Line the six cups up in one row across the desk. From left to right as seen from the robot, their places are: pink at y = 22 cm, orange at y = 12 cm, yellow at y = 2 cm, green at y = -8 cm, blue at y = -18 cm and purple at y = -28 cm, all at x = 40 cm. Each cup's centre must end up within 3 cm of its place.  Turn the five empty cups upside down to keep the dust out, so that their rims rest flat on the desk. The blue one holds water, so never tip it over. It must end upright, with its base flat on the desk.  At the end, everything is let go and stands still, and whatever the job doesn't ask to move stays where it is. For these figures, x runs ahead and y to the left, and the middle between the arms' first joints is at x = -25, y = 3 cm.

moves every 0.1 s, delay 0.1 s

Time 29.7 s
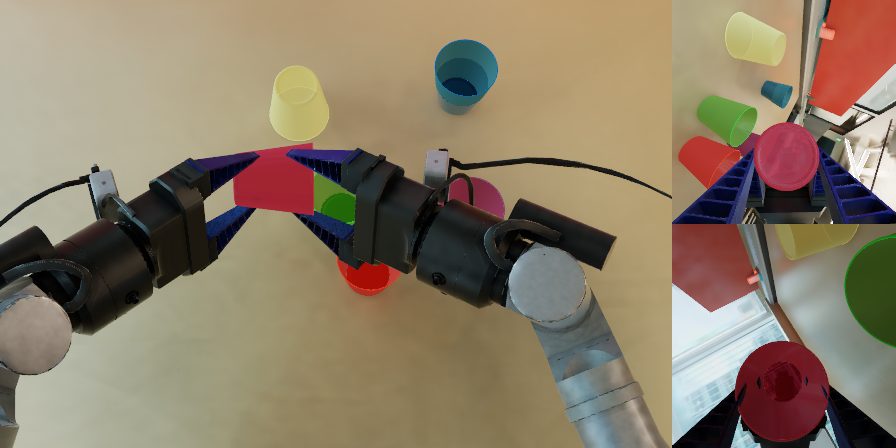C572 R491714331420526554497588453073e571687234 L483714332567536564503412547060e417686224

R501499500500500500532
R506498496500500500525 L495501502
R512497492500500500506 L488502504
R521497485502499495500 L477505511501501504490
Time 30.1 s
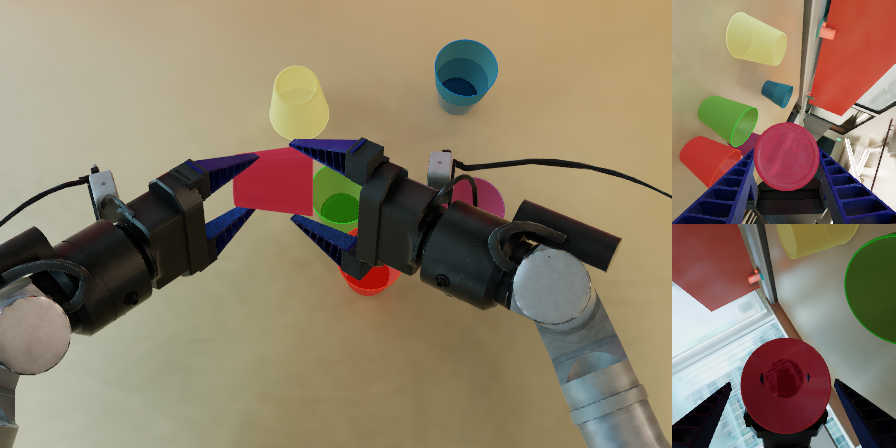C572 R493713330420526554497588453103e575686233 L481714332567536564503412547060e416685225

R526497479504497491500 L470507516503502509490
R521504479509493481500 L471508522506504519490
R515510483513490474500 L475511524508506528490
R509512484515488471500 L477510525510507532490
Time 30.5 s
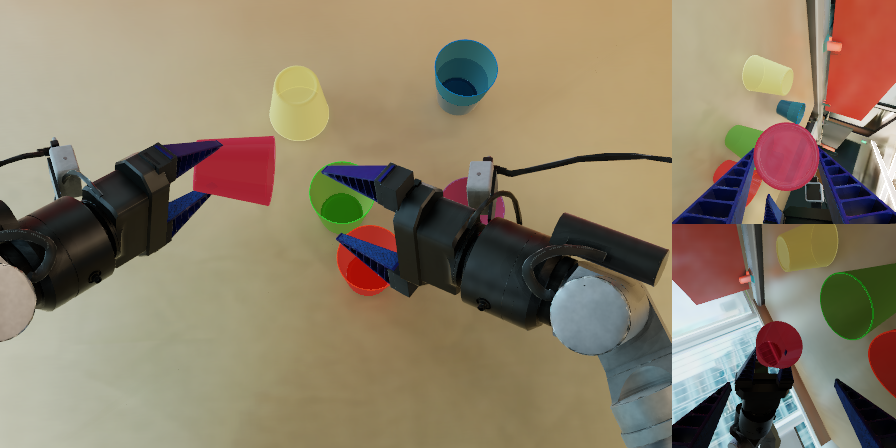C572 R503714323424539551524591466103e584683229 L469719340559549564530413539060e413680232

R508514484515488470500 L477512525510508533490
R507513484515487470494 L477512525510508533490
R507513484514487469494 L476511526511508533490
R507513484514487469494 L476512525510508533490
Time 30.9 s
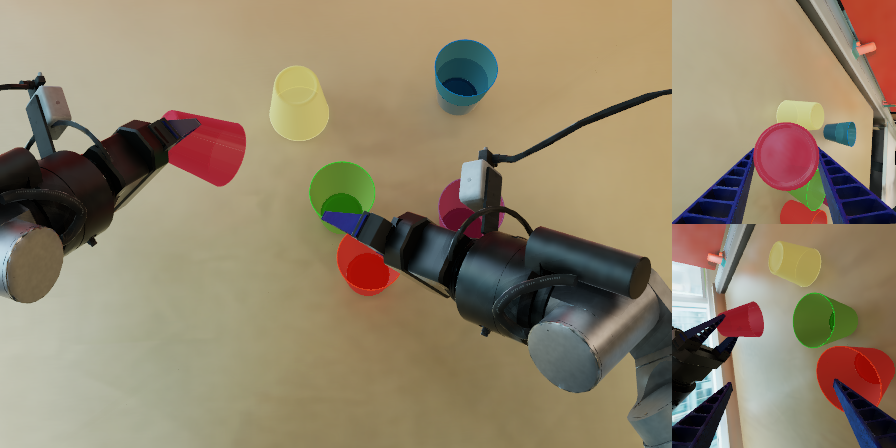C572 R508721317438560551567574494098e591679230 L458725350537565566573435522060e412674242

R506513484515487470500 L476512526510507533490e514493517
R507514484515488470500 L476512526510507533490e518496515
R507514484514488470500 L478513524509507532490
R506513485513488471500 L480515522508506528490
